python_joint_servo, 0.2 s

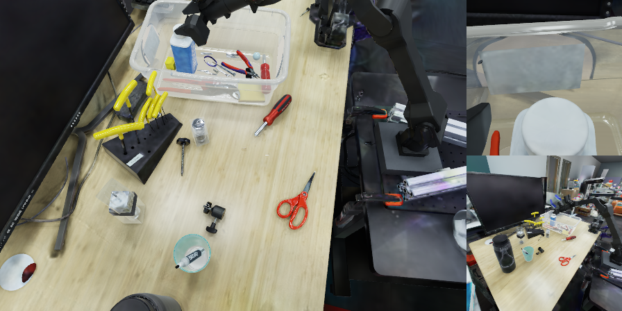R joints -26 134 113 -13 -16 -10, 604 -240 174, 84 -10 -54, -12 -99 -1, 72. Camera 429 404 701, 3 -45 -89, -100 -7 0
arm.servo_j([-0.452, 2.344, 1.978, -0.229, -0.284, -0.180])
arm.gripper.move(0.072)

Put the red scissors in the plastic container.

arm.servo_j([-0.425, 2.230, 1.946, -0.294, -0.153, -0.228])
arm.gripper.move(0.058)
